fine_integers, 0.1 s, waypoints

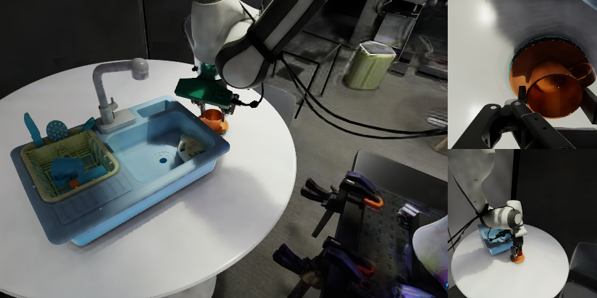R 613 -141 45, 3 -21 -98, 99 16 0, 58. Camera 320 428 520, 29 -67 -69, -87 -48 10
61252,-14105,4483,19238,22672,-2032,5823

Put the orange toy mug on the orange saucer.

61021,-14125,4350,19321,22701,-2072,1833
